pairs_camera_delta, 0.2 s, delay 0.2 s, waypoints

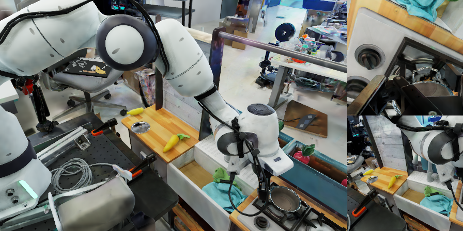R 316 267 792, 24 84 50, 37 -55 75, 56. Camera 743, 0 -81 -59

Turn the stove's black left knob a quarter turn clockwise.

position x=-8 y=-15 z=-15 rotation rx=+0.0 ry=-0.2 rz=+0.2 grip=-1
